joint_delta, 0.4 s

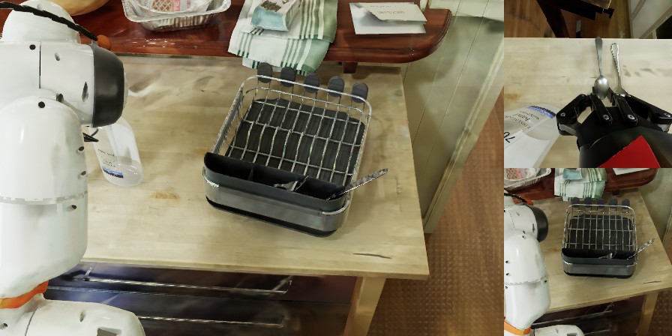R joints 20 42 22 -103 -7 119 25, 389 369 31, -41 -13 -90, -33 94 1, 32. Camera -130 -340 1050, 57 25 -78, 40 -92 0

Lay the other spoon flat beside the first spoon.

R506516492512489505500468
